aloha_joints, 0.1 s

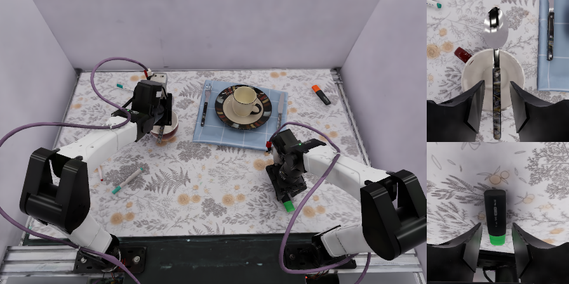R joints 21 84 44 -46 0 6, 186 -229 19, 6 2 -100, 27 -96 0, 42. L joints -20 97 67 -11 -11 -9, 435 171 122, 77 -8 -64, -10 -99 0, 36. Camera -101 15 831, 52 -2 -86, -2 -100 1
[-0.356, 1.696, 1.166, -0.184, -0.189, -0.160, 0.40, 0.375, 1.466, 0.771, -0.810, -0.005, 0.106, 0.46]

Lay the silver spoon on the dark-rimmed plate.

[-0.354, 1.727, 1.101, -0.112, -0.195, -0.163, 0.40, 0.378, 1.454, 0.790, -0.843, 0.000, 0.111, 0.46]
